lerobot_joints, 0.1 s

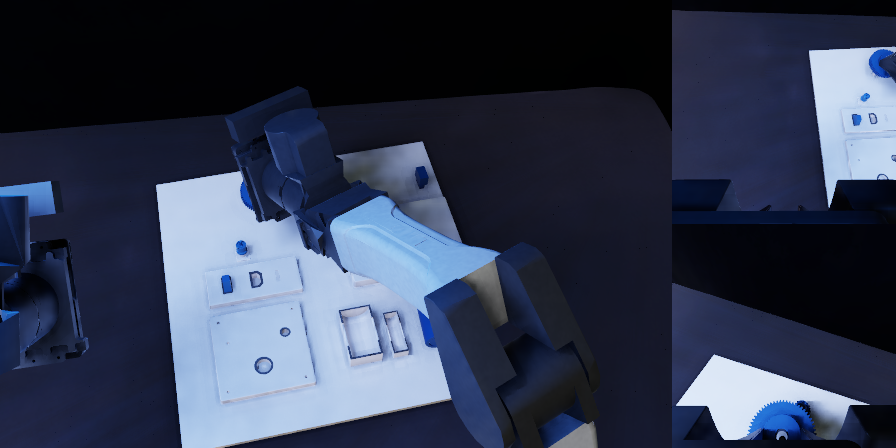R joints 23 136 104 3 0 0, 589 3 68, 80 35 -49, 39 -92 0, 30. L joints -9 81 73 -43 -6 -7, 346 210 190, 63 1 -78, 2 -100 0, 23. Camera -3 3 823, 57 -9 -82, -15 -99 0
{"right_j1.pos": 23.3, "right_j2.pos": 136.1, "right_j3.pos": 103.8, "right_j4.pos": 3.4, "right_j5.pos": -0.1, "right_j6.pos": 0.0, "right_grip.pos": 40, "left_j1.pos": -8.7, "left_j2.pos": 81.2, "left_j3.pos": 72.9, "left_j4.pos": -43.2, "left_j5.pos": -6.1, "left_j6.pos": -7.4, "left_grip.pos": 31}

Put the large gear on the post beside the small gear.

{"right_j1.pos": 23.3, "right_j2.pos": 136.6, "right_j3.pos": 102.7, "right_j4.pos": 4.6, "right_j5.pos": 0.0, "right_j6.pos": -0.2, "right_grip.pos": 0, "left_j1.pos": -8.7, "left_j2.pos": 81.2, "left_j3.pos": 72.9, "left_j4.pos": -43.2, "left_j5.pos": -6.1, "left_j6.pos": -7.4, "left_grip.pos": 31}
